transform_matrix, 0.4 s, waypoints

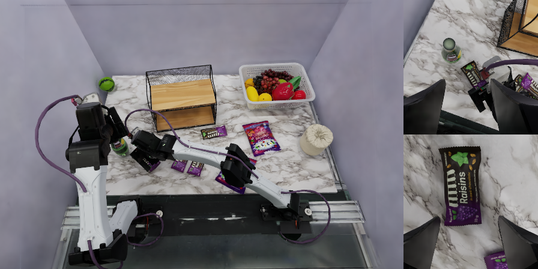R 233 259 58, 37 49 -79, 80 -60 0, 78. L 227 347 298, 76 24 -60, 38 -92 12, 61. Camera -180 47 954, 51 -1 -86, -2 -100 0
right matrix: 0.477 0.799 0.366 0.233 0.634 -0.601 0.486 0.259 0.609 0.001 -0.793 0.058; gripper: 0.078
left matrix: 0.523 0.381 0.763 0.227 0.321 -0.917 0.238 0.347 0.790 0.120 -0.602 0.298; gripper: 0.061

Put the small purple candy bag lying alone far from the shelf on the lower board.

right matrix: 0.456 0.809 0.371 0.234 0.620 -0.588 0.520 0.269 0.639 -0.007 -0.769 0.065
left matrix: 0.130 0.159 0.979 0.344 0.278 -0.953 0.118 0.299 0.952 0.257 -0.168 0.387; gripper: 0.062
